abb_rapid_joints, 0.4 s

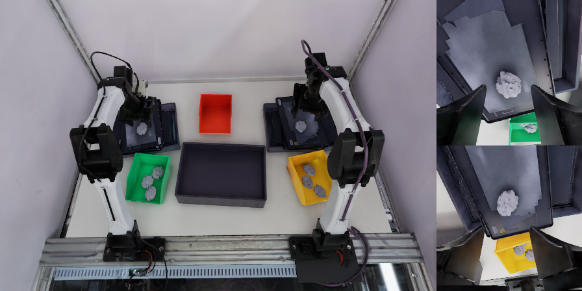R joints 3 113 108 -65 5 13, 425 -291 161, 35 -7 -93, -18 -98 1, 68. L joints 3 121 108 -59 3 9, 451 324 105, 31 -6 -95, -12 -99 2, 67. Camera -174 -1 953, 52 3 -85, -1 -100 -3
T_ROB_R: MoveAbsJ [3.2,112.9,108.1,-65.1,5.1,12.6], vmax, fine, tool0;
T_ROB_R: g_MoveTo 68.3;
T_ROB_L: MoveAbsJ [2.8,121.3,107.8,-58.8,3.5,9.1], vmax, fine, tool0;
T_ROB_L: g_MoveTo 67.2;

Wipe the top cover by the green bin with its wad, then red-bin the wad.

T_ROB_R: MoveAbsJ [3.2,112.6,107.9,-65.0,5.0,12.7], vmax, fine, tool0;
T_ROB_R: g_MoveTo 67.8;
T_ROB_L: MoveAbsJ [2.3,122.4,105.7,-56.9,1.6,8.0], vmax, fine, tool0;
T_ROB_L: g_MoveTo 67.0;
